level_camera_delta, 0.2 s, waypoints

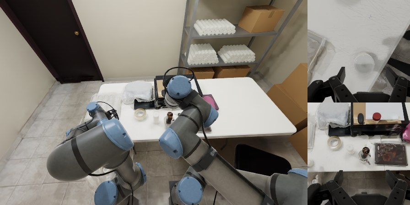R 73 549 458, 0 88 47, 100 -1 2, 87. L -349 894 525, 15 98 9, 53 0 -85, 82. Camera 982, -2 75 66, 100 3 0

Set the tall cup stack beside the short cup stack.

L506555503500500500486
